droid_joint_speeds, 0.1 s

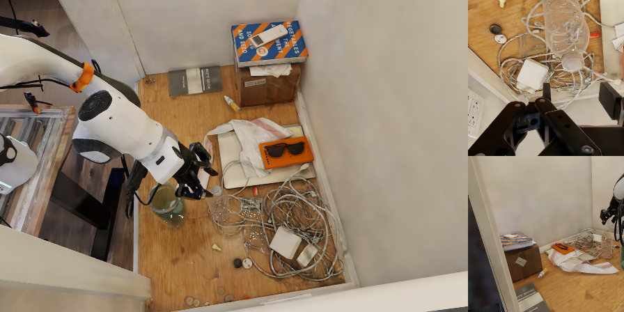R joints -7 13 -3 -129 -2 177 2, 668 -114 234, 55 -10 -83, 17 99 0, 55. Camera 731 -393 946, -1 45 -89, 100 2 0

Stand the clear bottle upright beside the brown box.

[0.03, 0.01, -0.03, 0.00, 0.06, 0.00, -0.05, 0.37]
